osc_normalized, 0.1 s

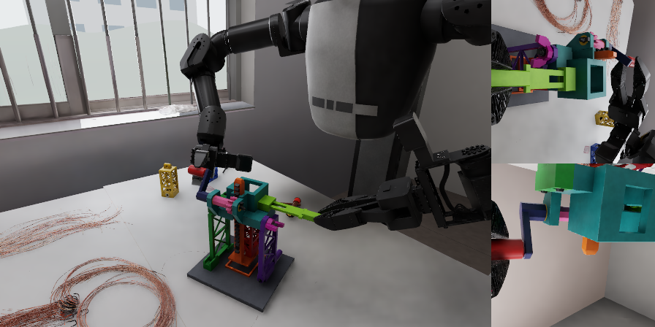R 447 -79 229, 59 78 21, -23 -9 97, 21. L 312 154 181, 32 -81 -49, -93 -37 0, 18. Camera 712 435 479, -57 -73 -38, -79 61 1

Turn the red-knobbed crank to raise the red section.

[0.062, 0.023, 0.005, 0.000, 0.000, 0.000, 0.87, 0.000, -0.001, 0.002, 0.000, 0.000, 0.000, 0.95]
